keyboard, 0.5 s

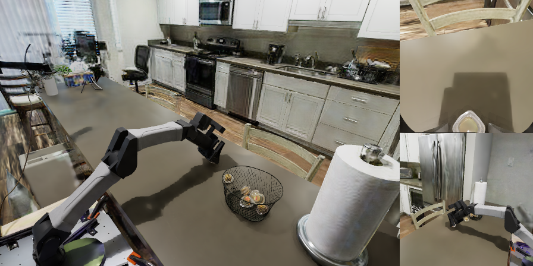R 78 557 775, 65 66 37, 49 0 -87, 58. Camera 578, 2 48 88, 100 -3 0

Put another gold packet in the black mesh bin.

> d1 f1 s1 x24
